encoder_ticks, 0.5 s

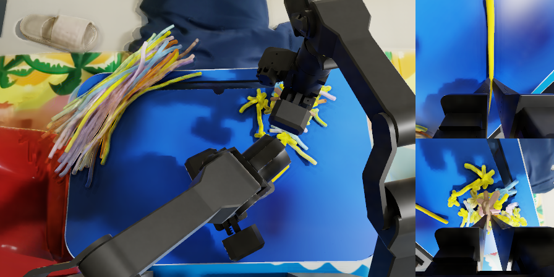R joints 12 126 105 -73 -1 -53, 398 -145 50, -8 1 -100, 90 -43 -8, 6. L joints -49 104 65 -53 0 14, 198 0 17, -2 2 -100, -89 -45 1, 2. Camera 130 9 708, 28 2 -96, 1 -100 -2
2180,3482,3243,1214,2031,1445,6,1488,3233,2789,1447,2052,2207,2

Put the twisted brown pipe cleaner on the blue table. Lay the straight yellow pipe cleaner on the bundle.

2180,3482,3243,1214,2031,1445,2,1497,3190,2808,1387,2051,2215,0
